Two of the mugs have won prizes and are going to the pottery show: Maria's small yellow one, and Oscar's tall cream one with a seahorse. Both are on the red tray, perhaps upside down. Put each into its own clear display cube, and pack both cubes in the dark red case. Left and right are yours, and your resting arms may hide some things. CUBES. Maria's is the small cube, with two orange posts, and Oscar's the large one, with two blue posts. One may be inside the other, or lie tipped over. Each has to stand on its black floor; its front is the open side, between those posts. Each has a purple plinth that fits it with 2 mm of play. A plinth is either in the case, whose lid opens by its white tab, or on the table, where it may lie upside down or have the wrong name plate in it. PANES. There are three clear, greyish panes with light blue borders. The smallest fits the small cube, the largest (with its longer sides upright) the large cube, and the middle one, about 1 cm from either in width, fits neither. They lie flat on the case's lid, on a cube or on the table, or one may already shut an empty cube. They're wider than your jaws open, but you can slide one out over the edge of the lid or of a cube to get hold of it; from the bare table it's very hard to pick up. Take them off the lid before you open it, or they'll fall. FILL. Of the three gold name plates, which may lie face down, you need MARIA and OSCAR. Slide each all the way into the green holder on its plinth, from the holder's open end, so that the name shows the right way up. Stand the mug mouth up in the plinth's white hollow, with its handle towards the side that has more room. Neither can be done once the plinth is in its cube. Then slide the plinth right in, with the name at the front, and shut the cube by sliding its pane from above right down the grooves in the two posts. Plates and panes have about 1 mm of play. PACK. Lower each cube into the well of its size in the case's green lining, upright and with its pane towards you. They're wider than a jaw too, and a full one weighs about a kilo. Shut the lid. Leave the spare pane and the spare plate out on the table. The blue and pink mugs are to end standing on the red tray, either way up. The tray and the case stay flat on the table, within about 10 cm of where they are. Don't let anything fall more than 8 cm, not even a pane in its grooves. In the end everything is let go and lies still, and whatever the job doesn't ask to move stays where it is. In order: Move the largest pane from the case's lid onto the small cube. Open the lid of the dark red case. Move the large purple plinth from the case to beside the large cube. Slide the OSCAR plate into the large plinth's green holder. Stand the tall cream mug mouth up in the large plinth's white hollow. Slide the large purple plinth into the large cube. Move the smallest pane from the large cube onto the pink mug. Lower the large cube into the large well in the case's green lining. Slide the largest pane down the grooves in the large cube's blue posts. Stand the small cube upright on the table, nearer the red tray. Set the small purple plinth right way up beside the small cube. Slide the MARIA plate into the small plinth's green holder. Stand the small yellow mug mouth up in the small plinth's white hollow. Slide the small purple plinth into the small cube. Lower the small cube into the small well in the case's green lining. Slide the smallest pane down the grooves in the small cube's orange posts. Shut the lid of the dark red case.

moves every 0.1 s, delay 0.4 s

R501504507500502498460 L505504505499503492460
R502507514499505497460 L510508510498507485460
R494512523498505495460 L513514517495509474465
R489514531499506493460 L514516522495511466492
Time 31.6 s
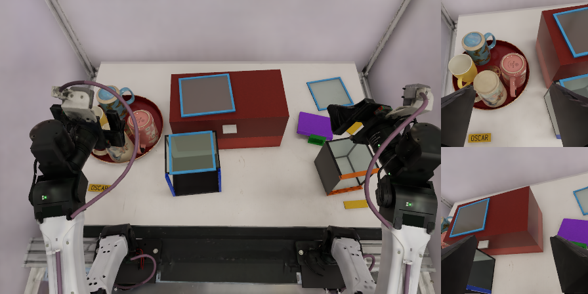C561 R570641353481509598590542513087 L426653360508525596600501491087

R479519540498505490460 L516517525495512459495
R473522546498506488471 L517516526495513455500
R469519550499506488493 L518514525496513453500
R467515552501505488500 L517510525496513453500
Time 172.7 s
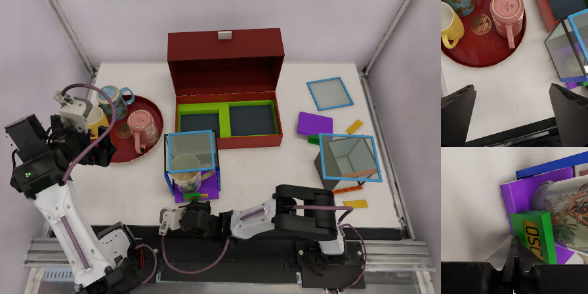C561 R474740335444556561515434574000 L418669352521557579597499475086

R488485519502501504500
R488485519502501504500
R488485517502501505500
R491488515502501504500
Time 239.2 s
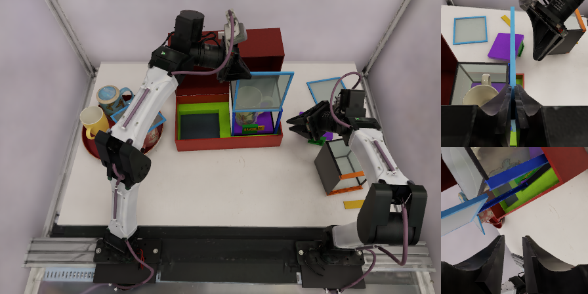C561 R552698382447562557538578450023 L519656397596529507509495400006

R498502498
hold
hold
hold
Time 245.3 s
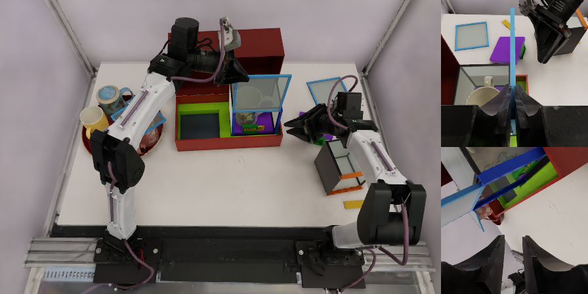C561 R550700380445562555538578450023 L518660398597523505506499400006

L505504500502499500495
L504503499
L503503499
L502503499
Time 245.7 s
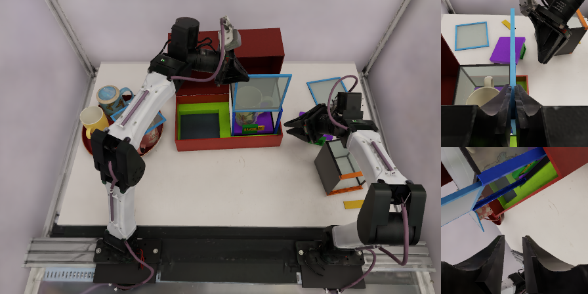C561 R550700380445562555538578450023 L518660398597523505506499400006

L503503499
L503503499
L502503500
L502503500
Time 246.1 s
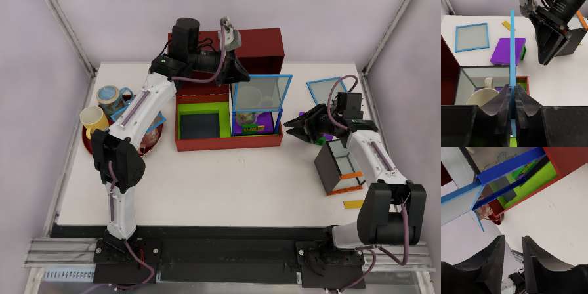C561 R550700380445563555538578450023 L518660398597523505506499400006

L502503500
L502503500
L501503500
L500503501
L498501502
L497498501
L497498501
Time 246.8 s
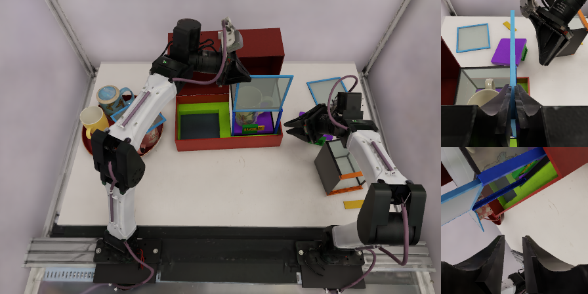C561 R550700380445563555538578450023 L519660398597523506506501400006

L498498500
L499498500
L500498499
L500498499
L500498499
L500498499
L500498499
L500498499
L500498499
L500498499
L500498499
hold
L496498502500501496495
L492497505500502493495
L490503506499502492495
L489506506499502492495
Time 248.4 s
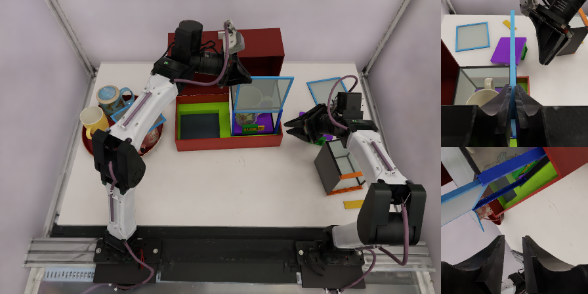C561 R550700380445562555538578450023 L520661398597524506506501400006

L492509503500501493495
L493511501502501495495
L496514499503501496495
L497516499503501497495
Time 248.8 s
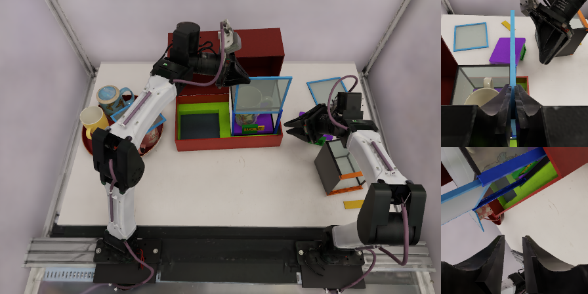C561 R550700380445562555538578450023 L519663399598521505506497400006

L498520500503501497495
L499524500503500498495
L501535502
L502544504
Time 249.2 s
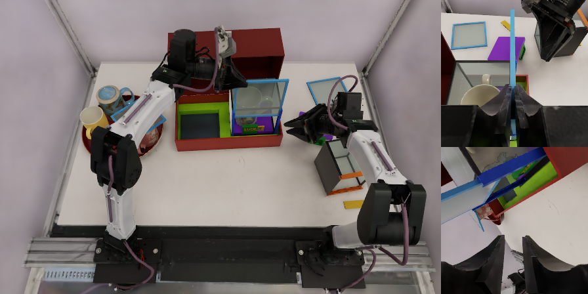C561 R550700380445562555538578450023 L517668400598518505506496400006

L502541505502500500495
L502545506
L503546506
L503545506
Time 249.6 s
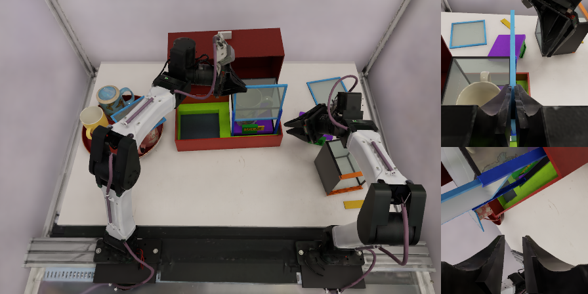C561 R550700380445562555538578450023 L517673399599517505505497400006

L503545506
L503542506
L502542506
L502542506
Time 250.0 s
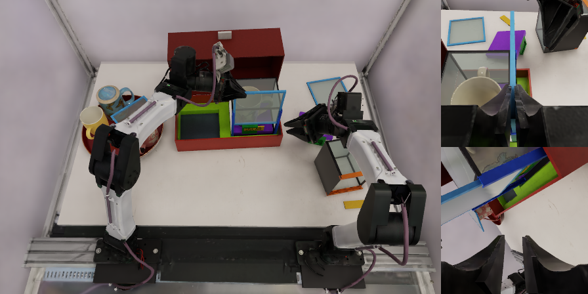C561 R550700380445562555538578450023 L517680399599516504505498400006

L502538507
L501536505
L501535504
L500537503500497502495
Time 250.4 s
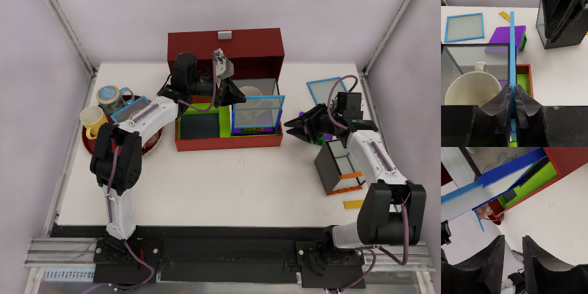C561 R550700380445562555538578450023 L517684399599516504504498400006

L500536501499498502495
L500530501
L500525502
L500524502
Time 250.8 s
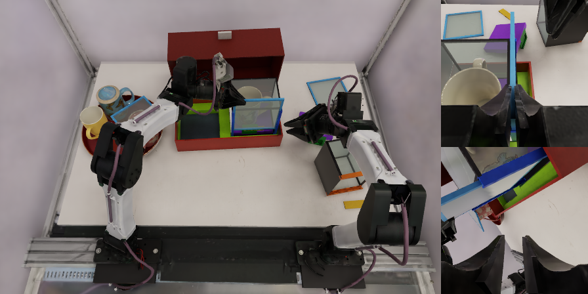C561 R550700380445562555538578450023 L517688399599516504504499400006

L500524502
L500524502
L500524502
L500521502
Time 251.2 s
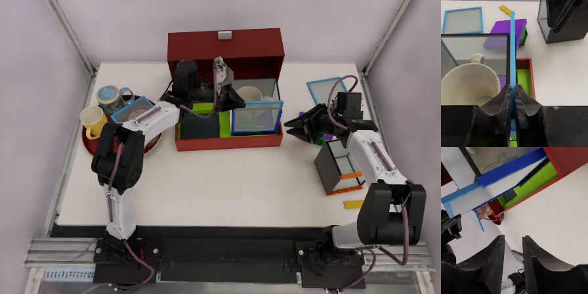C561 R550700380445562555538578450023 L517690398599516505505499400006

L500514502
L500505501
hold
hold
hold
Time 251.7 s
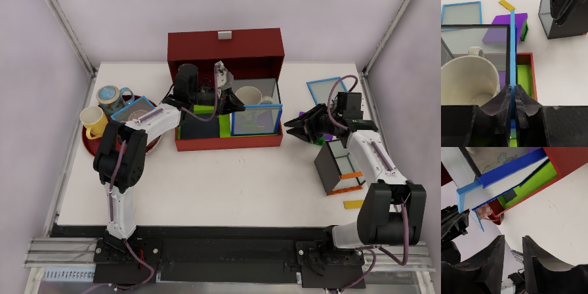C561 R550700380445562555538578450023 L517695399598517505505498400006

L500500500500499500521
L500500500500499500521
L500500500500500500519
hold
L500500498
L500501498
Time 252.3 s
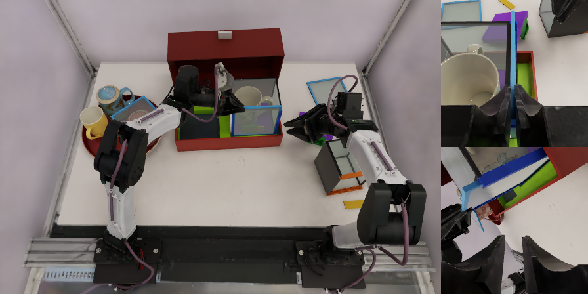C561 R550700380445562555538578450023 L517696399598517506507499400024

L500501498
L500500498
L500501498
L500500498
L500501498
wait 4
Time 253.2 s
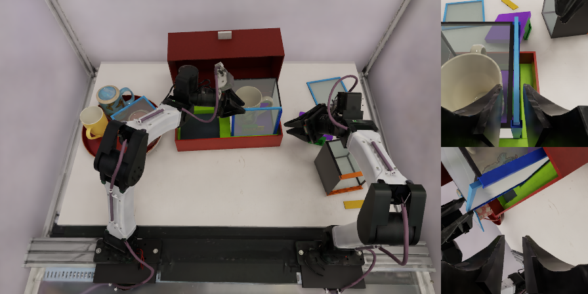C561 R550700380445562555538578450023 L517696399598517507507499400026

hold
hold
hold
R508497489500501500516 L493488498
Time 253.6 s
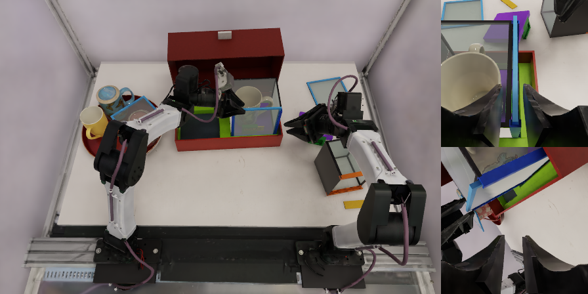C561 R550700380445562555538578450023 L517696399598517506507498400026

R516494479499502500516 L487478496500501499500
R527492466499505502512 L480468495
R534494455498507504500 L477456495503501498500
R537500445495508506500 L460455489503497499500
R537503440493508508500 L447461482502494500500
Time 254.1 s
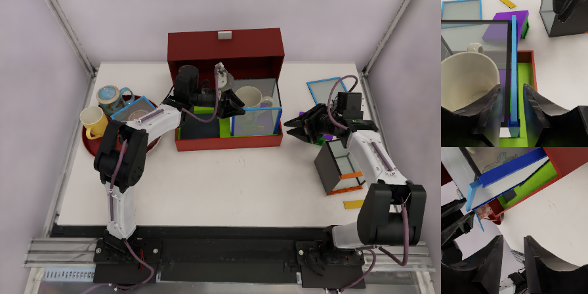C561 R551699380445562556538578450031 L517697398598518505506497400026

R537497442495508508500 L436470475500489503500
R537492443497508508500 L430480472497485505500
R532498445499509507500 L430488471495480507500
R527503446501510507500 L430494471493475509500
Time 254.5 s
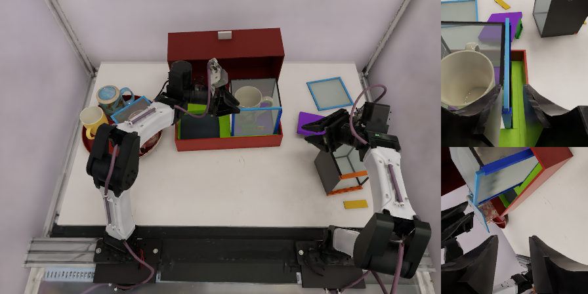C561 R564692370452560564531580449038 L510690396598518505506495400026

R518508450507512504500 L430499469491471510500
R511514452510515502500 L430501468490468512500
R505520459513516500500 L429503467488467512500
R505519468516516498500 L429506467487466513500
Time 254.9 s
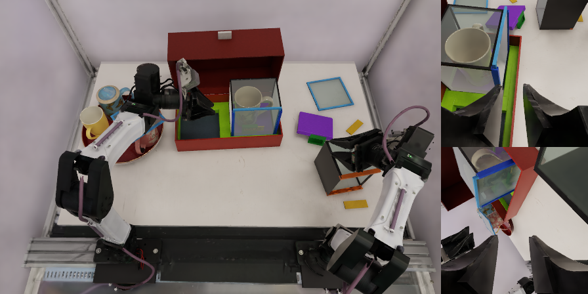C561 R580689355463559572520581444038 L490681387596521518519494402026

R515523479520517494500 L429504467487466512500
R525528487524518490500 L429502466488466512500
R524529495524516493500 L430502465487467512500
R522525501523514493500 L431499464488467512500
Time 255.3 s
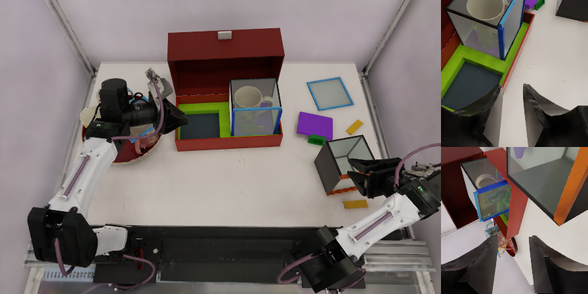C561 R589692340485552584512585449038 L471676376585530542546492412026

R511516505518508498500 L432494465490468512500
R505512506515505504500 L433492464491469512500
R502505505511502507500 L438491467492471511500
R500503503508500507500 L443491470493474510500
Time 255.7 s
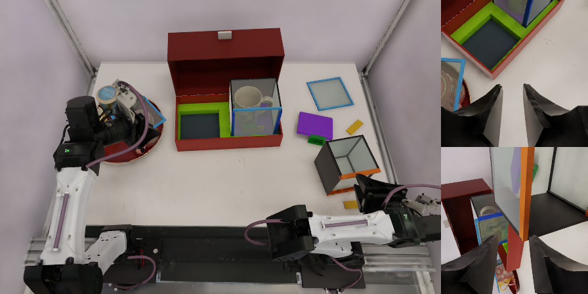C561 R596703335511538592508592461038 L450674365565542563573490432026

R499500502506499506500 L454495481494481508500
R498500502505498505500 L461498491495486507500
R497501501505499505500 L476500497497493506500
R497502501504499506500 L485499500499496505500
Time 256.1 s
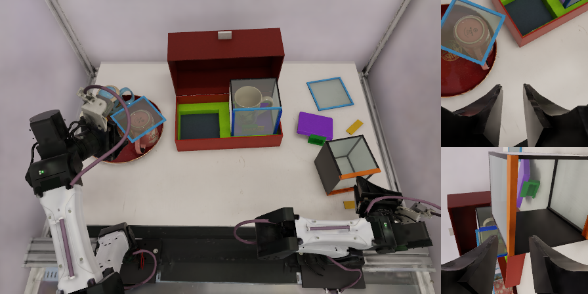C561 R598707336518528594508595470038 L431670356538551577591494459026

R497503501504499505500 L491498501500498504500
R497503501502499504500 L492496501501498503500
R498501500 L492496502501498503500
R500500500 L492496502501497503500
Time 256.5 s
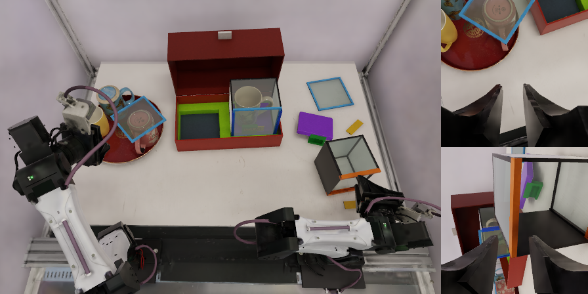C561 R598707336518526595508596472038 L421669352524556579596497473026

L494495501501498503500
L496495501
L497497501
hold
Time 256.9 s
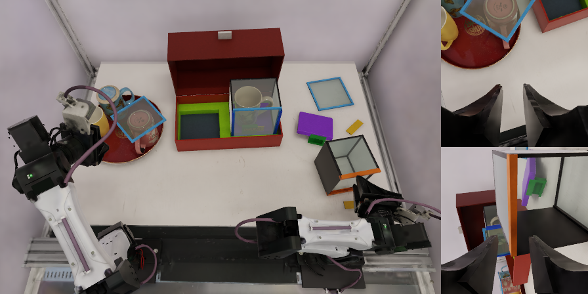C561 R598707336516524596504597475038 L420670352524557579596498473026

hold
hold
hold
hold
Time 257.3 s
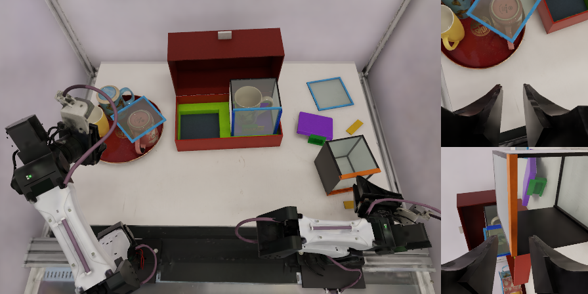C561 R598707336516524596503597475038 L419668352521557580597501474026

R500502505499496499500
R500503511499493499500
R498504515500490500500
R498506517500490502500
R500506516500492503500
R500504516500492503500
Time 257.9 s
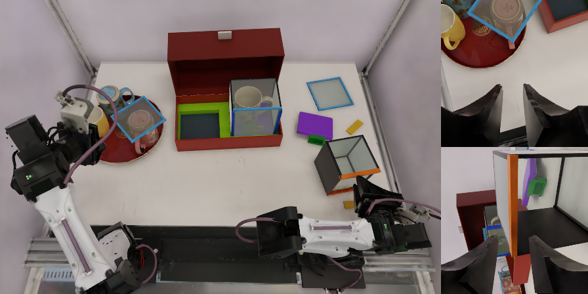C561 R597707337514524596505597475038 L419668352521557580597501474026

R502503512500496501500
R502502511501496501500
R502502510501497500500
R500502510501496501500
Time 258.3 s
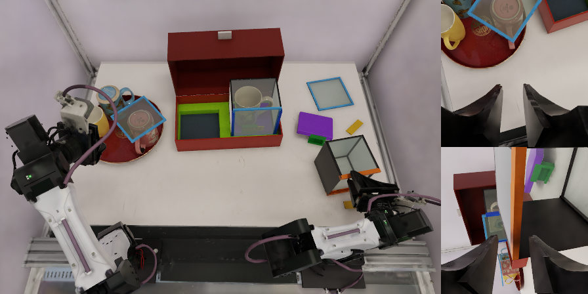C561 R594708341499523597506597477038 L419668352521557580597501474026

R499502508500497501500
R499502507500497501500
R497502507500496502500
R495503507500495503500
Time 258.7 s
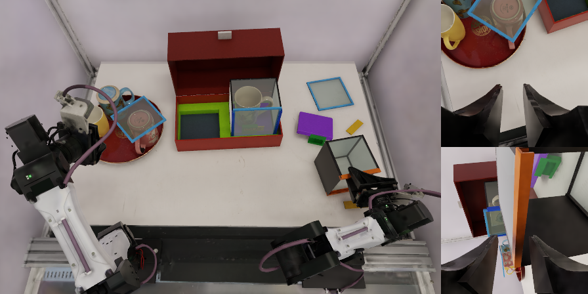C561 R593708345490521597506598480038 L419668352521557580597501474026

R495502506500496503500
R498500504
R499500502
hold
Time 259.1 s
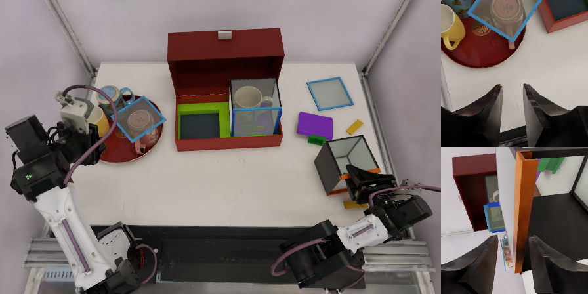C561 R593709347485520597505598480038 L419668352521557580597501474026

hold
R498501501
R498501500
hold
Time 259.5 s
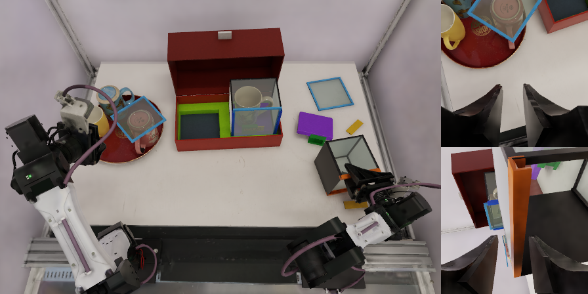C561 R592709348482520596503598480038 L419668352521557580597501474026

hold
R501500500500500500462
R501500500500500500462
R501501500500500500475
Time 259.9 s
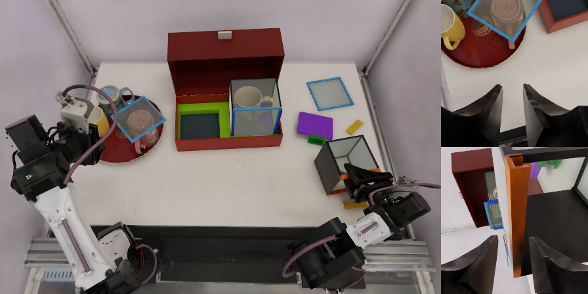C561 R592709348482520596502598480038 L419668352521557580597501474026

R502503500499501500488
R502503500499501500488
R502503500499501499488
R501502500
